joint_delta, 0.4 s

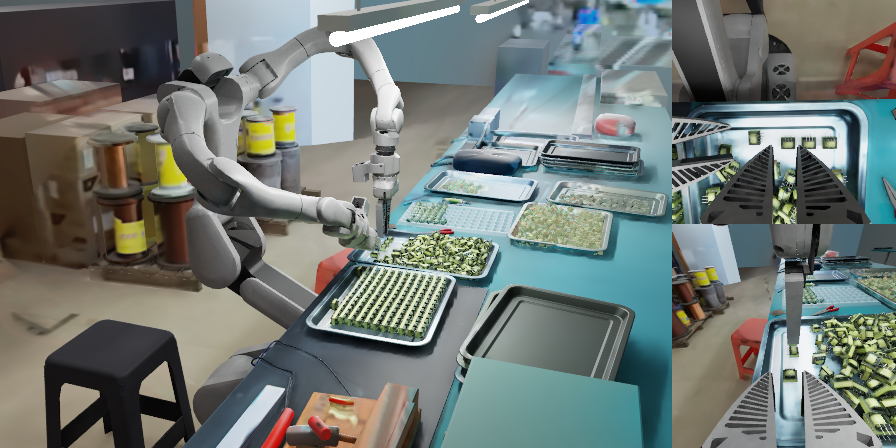R joints -17 -51 -99 -108 52 -10 27, 411 121 49, -1 84 -54, 100 0 -1, 39. L joints -46 38 154 -109 10 -34 -39, 423 213 65, 0 0 -100, 2 100 0, 30. Camera 945 -1674 800, -31 88 -34, 94 34 0

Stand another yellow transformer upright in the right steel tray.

R482504526501492488501501 L500504501502502498498499
